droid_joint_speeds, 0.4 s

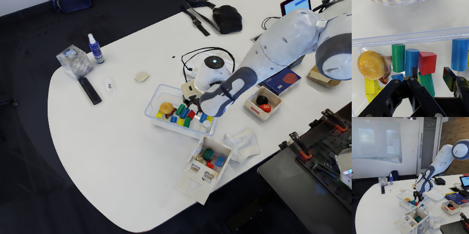R joints 32 53 -4 -105 14 168 -104, 588 299 74, 16 9 -98, -86 -48 -18, 47. Camera 122 690 968, 45 -28 -85, -55 -84 -1

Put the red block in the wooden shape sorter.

[-0.01, 0.07, 0.01, 0.03, 0.01, 0.04, -0.01, 0.47]
